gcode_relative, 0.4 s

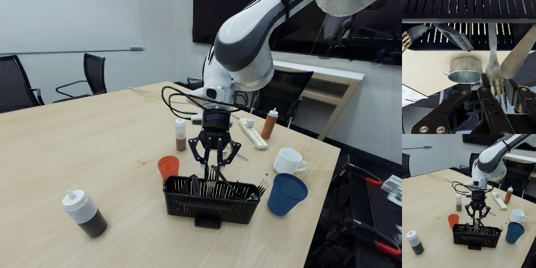R 529 319 173, -38 59 -72, -84 -55 0, 24. Camera 409 534 465, 49 -66 -57, -78 -62 4

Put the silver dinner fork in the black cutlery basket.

G91 G1 X1.9 Y0.7 Z-1.8 A0.1 B0.2 C-0.1 S43.7
